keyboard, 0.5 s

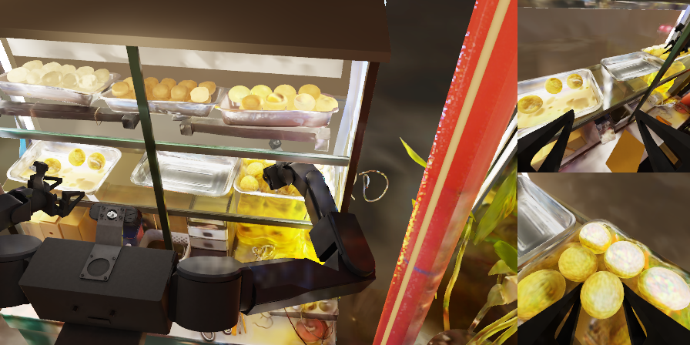R 40 1004 1058, -41 66 63, 84 0 54, 54. L -514 924 920, 54 35 77, 82 0 -57, 89. Camera 1036, 0 69 73, 100 0 0

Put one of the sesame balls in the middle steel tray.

R> x3 L> d3 r2 s4 e1 j1
